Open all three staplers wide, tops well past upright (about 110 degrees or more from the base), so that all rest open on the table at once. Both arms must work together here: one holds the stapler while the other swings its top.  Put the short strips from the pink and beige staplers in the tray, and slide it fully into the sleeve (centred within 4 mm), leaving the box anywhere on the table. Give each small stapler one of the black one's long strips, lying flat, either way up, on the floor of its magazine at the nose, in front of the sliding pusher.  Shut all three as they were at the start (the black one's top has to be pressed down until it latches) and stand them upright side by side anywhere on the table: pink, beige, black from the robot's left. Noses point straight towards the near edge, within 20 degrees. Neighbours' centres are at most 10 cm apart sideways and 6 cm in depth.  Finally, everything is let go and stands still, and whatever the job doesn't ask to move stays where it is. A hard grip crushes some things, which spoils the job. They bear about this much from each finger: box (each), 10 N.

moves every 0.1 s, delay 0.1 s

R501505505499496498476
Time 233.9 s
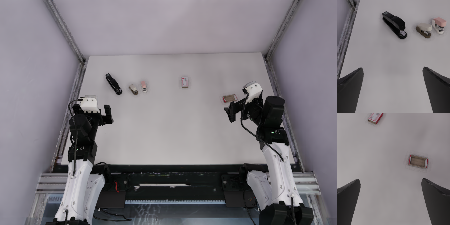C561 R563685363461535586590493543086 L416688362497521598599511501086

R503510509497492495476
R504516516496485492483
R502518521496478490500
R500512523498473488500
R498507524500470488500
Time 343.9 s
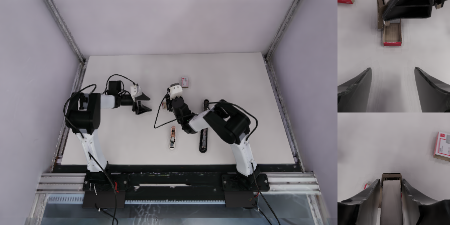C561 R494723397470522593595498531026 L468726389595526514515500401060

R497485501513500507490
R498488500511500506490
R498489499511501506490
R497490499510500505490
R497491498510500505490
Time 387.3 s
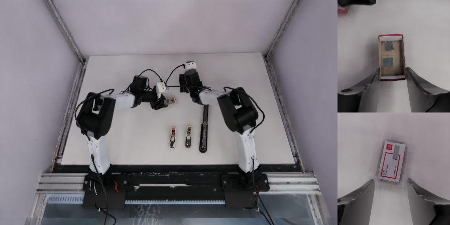C561 R517727421481551584597499522042 L489727392583550523524504403035

R491488476502468501495 L496529493494498501500
R491486476503467501500 L496529493494498502500
R491485475503467502500 L496528492494498502500
R491486474503467502500 L496526492494498502500
R491488473503467502500 L497516495496499501500
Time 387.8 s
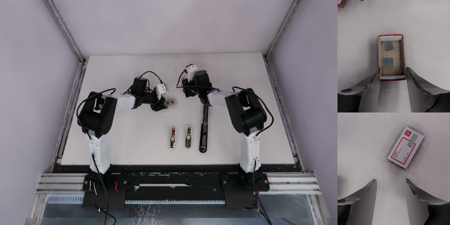C561 R516726414453552571583500556036 L488733390582552522526500403035

R492490470502467501500 L499504499
R493493467501466501500
R494496465500466500500
R495497464499466500500
R495498463498466500500
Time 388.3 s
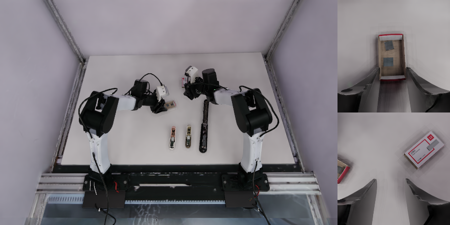C561 R516725407432552552560498580036 L488734390582552522526500403035

R494496463499466501500
R493494466499466502500
R494495466499466503500
R495501465498466502500
R497509462496467502500
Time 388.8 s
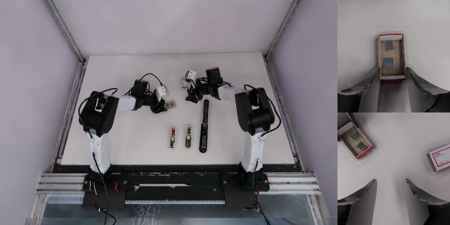C561 R516724401420552529532496595036 L488734390582552522526500403035

R497514465494475502500
R498520467492481502500
R498519471492486503500
R498517478493488503500
R498514481494490504500
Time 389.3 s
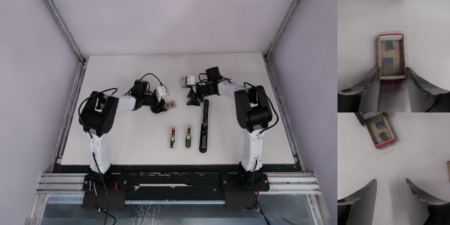C561 R515728394417554509508495600036 L488734390582552522526500403035

R498510484494492504500
R498508485494494504500
R497508487494496504500
R497510487494497505500
R497510487494497505500
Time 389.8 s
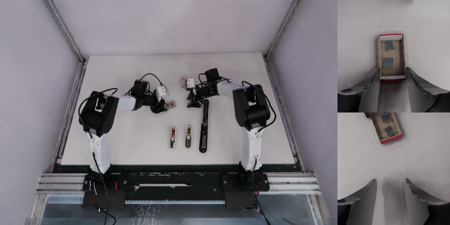C561 R516731393417555506504495600036 L488734390582552522526500403035

R497509488494497505500
R497508487493497505500
R497507486493497505500
R497506487494497505500
R497504487494497504500
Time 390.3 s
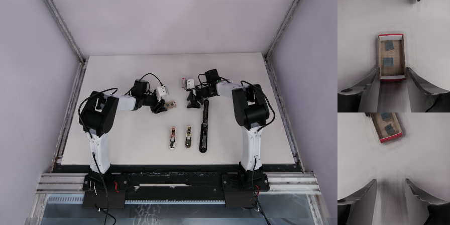C561 R516732393416555505503495600036 L488734390582552522526500403035

R498504488494498504500
R499504489495498503500
R500504491496499502500
R500503493497500500500
R500503495
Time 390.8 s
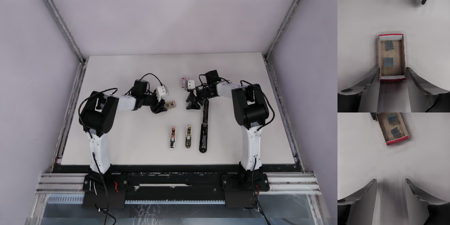C561 R515732391414551502501499600036 L488734390582552522526500403035

R500501498
hold
hold
hold
R500490501500501499519
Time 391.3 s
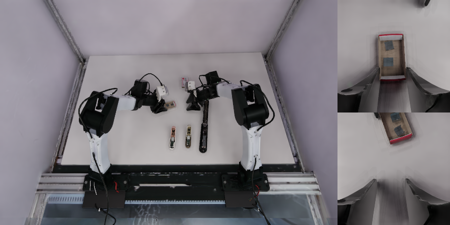C561 R515733390414551501501500600036 L488734390582552522526500403035

R501481502500501499519
R500475508500509500514
R498469516502517500500
R497467525505524500500
R497468532507528500500
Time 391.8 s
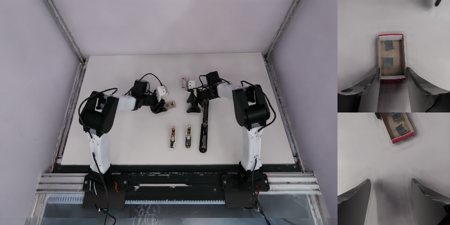C561 R516731389415552506511507599054 L488734390582552522526499403035

R495472538508531500500
R495477539508532500500
R496478540508533501500
R497476542509534501500
R497473543510535501500
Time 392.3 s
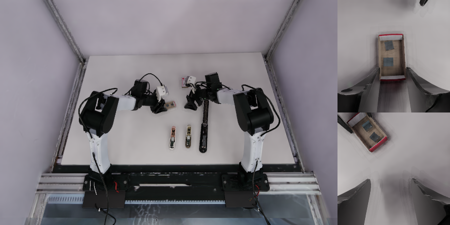C561 R515731396422555531542507591054 L488734390582552522526499403035

R498471543511535501500
R499470543511536502500
R501470542511536502500
R502471542511536502500
R503472541511537502500
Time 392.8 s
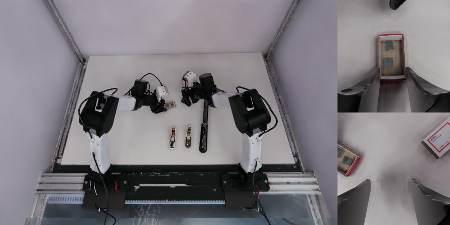C561 R514730403438557554568505574054 L488734390582552522526499403035

R503473542511537503500
R503474543511537503500
R503476545511537503500
R504480544511538503500
R505484542510538502500
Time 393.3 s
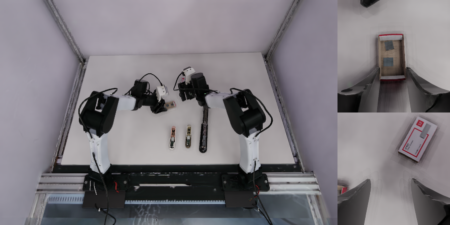C561 R513729413464556575590502543054 L488734390582552522526499403035

R505487539509538502500
R506491536509535502500
R508494530508530501500
R509496525507526501500
R508492520507520501500
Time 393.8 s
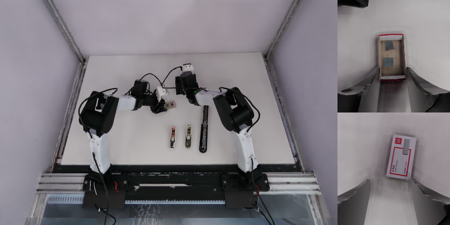C561 R513733421489554583599500513054 L488734390582552522526499403035

R506490518507515501500
R505488516508511501500
R503489516508509501500
R503491516508508500500
R503491517508508501500
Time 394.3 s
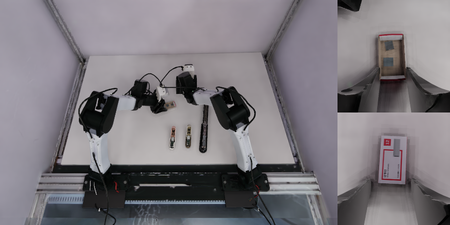C561 R515735423495554584600500505054 L488734390582552522526499403035

R503493516508507500500
R503493514507507500500
R503493512506506500500
R503493511506506500500
R503493510505506500500
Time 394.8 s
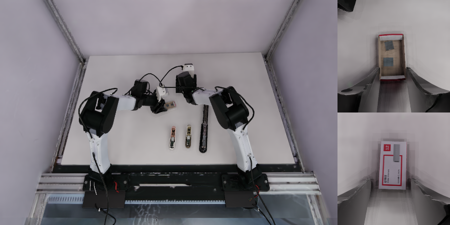C561 R515735425496552585600500504054 L488734390582552522526499403035

R503493510505506500500
R504493510505506500500
R503493509505505500500
R503493506504504500500
R502493505504503500500
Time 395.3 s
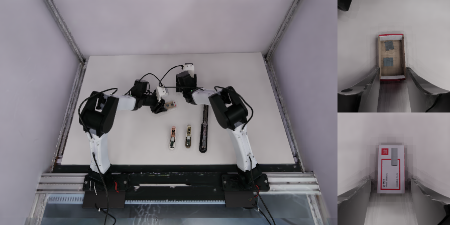C561 R515735426499551586600500501054 L488734390582552522526499403035

R500494503503501501500
R499494503
R498494502
R498495501
R498496501
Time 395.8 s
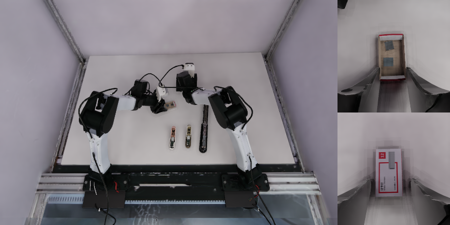C561 R516734427501549587600500499054 L488734390582552522526499403035

R499497500
R499498500
R499498500
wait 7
R500499499500500500495
R500499499500500500495
R500499499500500500494
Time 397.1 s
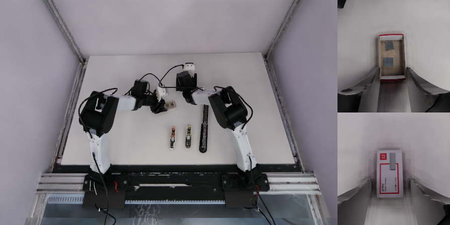C561 R516734427501548588600500499050 L488734390582552522526499403035

R500499499500500500494
R500499499500500500494
R500499499500500500494
R500499499500500500494
R500499499500500500494
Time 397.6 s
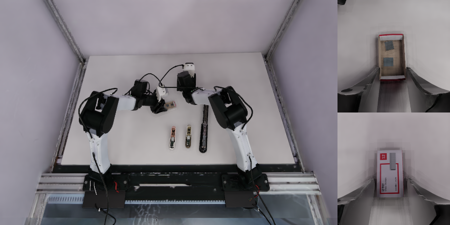C561 R516734427501548588600500499041 L488734390582552522526499403035

R500499500500500500494
hold
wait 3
R500491499
R500482498500499500500
R500479493499492499500
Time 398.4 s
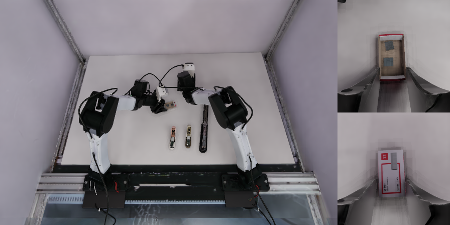C561 R516733427501548588600500499038 L488734390582552522526499403035

R499478487500484499500
R500486483499478498500
R500495481499474498500
R500499485500472498500
R499500485501471498500
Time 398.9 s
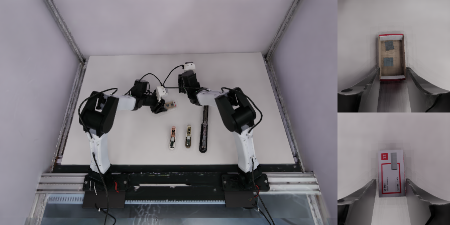C561 R515728421484551585598501518038 L488734390582552522526499403035

R496497485503470499500
R493493484504469500500
R492491484504468501500
R493491484504468500500
R494492483504468500500
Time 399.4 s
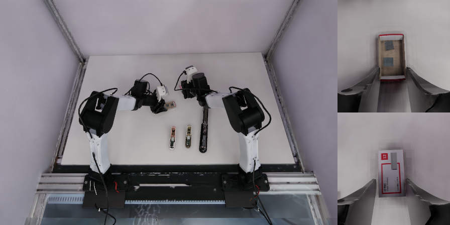C561 R516729413456552573586501551038 L488734390582552522526499403035

R494495480503468500500
R494497478502468500500
R495500475501468500500
R497502473500468499500
R497503471499468499500
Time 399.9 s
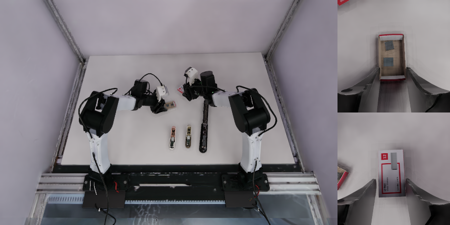C561 R515727408434550556565499576038 L488734390582552522526499403035

R498504470499467499500
R497502471499467499500
R497498473500467500500
R497496475500467501500
R498499473499467501500
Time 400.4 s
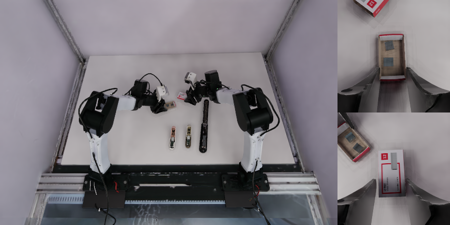C561 R515727400420551531535498594038 L488734390582552522526499403035

R499504470497468501500
R499514471495473501500
R500524473493479501500
R501530476491485501500
R502527481491489501500
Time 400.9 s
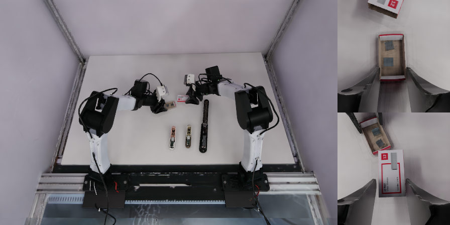C561 R514726394415552510509495599038 L488734390582552522526499403035

R501521487493492502500
R500517492494495503500
R500517493494496503500
R500517494494497503500
R500516494494497503500
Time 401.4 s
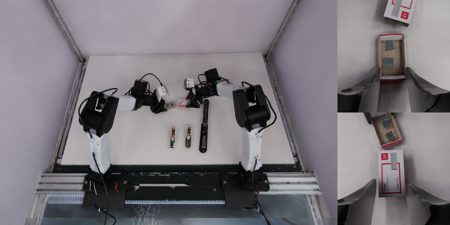C561 R514730393416553506504496600038 L488734390582552522526499403035

R500513494494497503500
R500512494494498504500
R500511495494498504500
R500511494494498503500
R500510495495498503500
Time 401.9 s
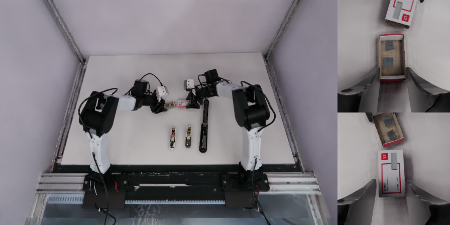C561 R515732392415552504503498600038 L488734390582552522526499403035

R499505497497499502500
R499501497
R499500498
hold
hold
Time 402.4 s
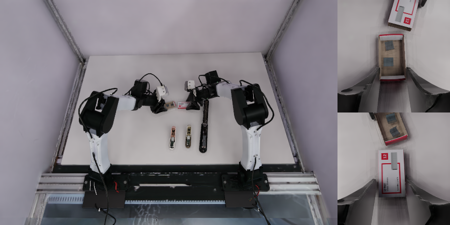C561 R515733391414551502502500600038 L488734390582552522526499403035

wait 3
L500496501
L500493502499500501500
L501493504499501503500
L501493506499501504500
L501496506500501504500
L500499506501500503500
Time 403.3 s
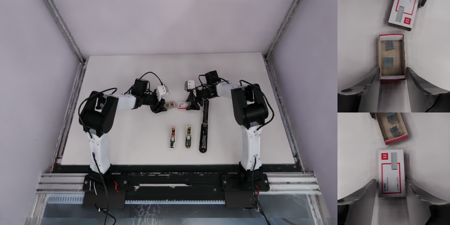C561 R515733391414551502502501600038 L488733390582554520525498403035

L500502505
L500501506
L501501506
L501501506
L501500506
L501500506
L501500506
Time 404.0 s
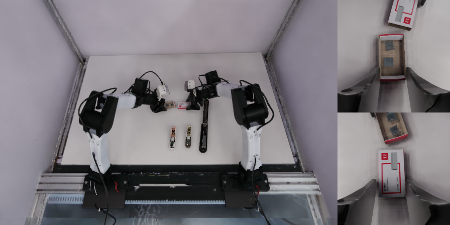C561 R515733391414551502502501600038 L488733390581555520524498403035

L501501505
L500503503
L499505500
L499505499
L499505499
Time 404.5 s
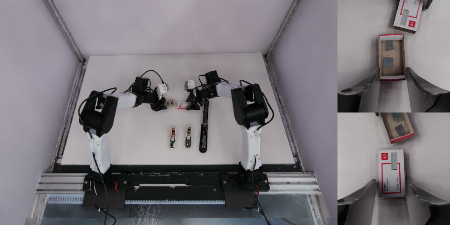C561 R515733391414551502502501600038 L488732392581555521525501403035

L500505499
L500504499
L500502499
hold
hold
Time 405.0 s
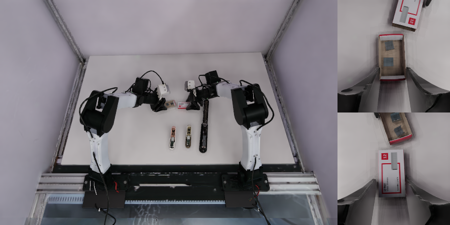C561 R515733391414551502502501600038 L488734391580556521525500403035

hold
L503499498500501500500
L505499497
L507499495500502500500
L508499494500503500500
L507499495
L507499495500502500500
L508498495500502500500
